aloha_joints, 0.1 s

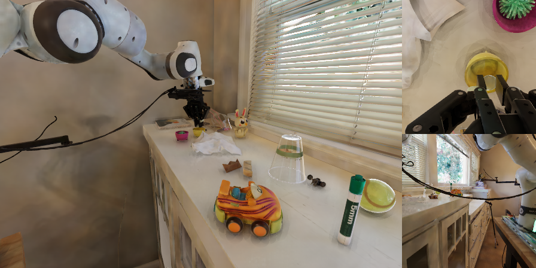R joints 10 44 6 -64 -6 119 4, 786 186 58, 17 4 -98, -22 98 0, 20. Camera 194 -461 263, 66 70 -28, 73 -69 -1
[0.170, 0.766, 0.103, -1.118, -0.105, 2.079, 0.070, 0.22]

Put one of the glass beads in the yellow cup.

[0.169, 0.763, 0.103, -1.124, -0.104, 2.075, 0.068, 0.00]
